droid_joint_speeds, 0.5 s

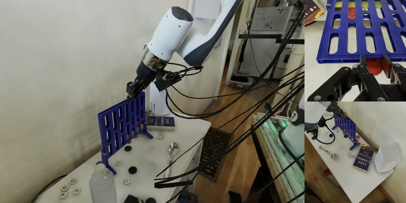R joints -42 22 44 -130 -94 161 95, 607 48 258, 54 -11 -84, 21 98 0, 31. Camera 326 569 503, 32 -85 -42, -93 -36 1

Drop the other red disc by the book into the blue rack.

[0.01, 0.01, 0.00, 0.00, 0.00, 0.00, 0.00, 0.95]
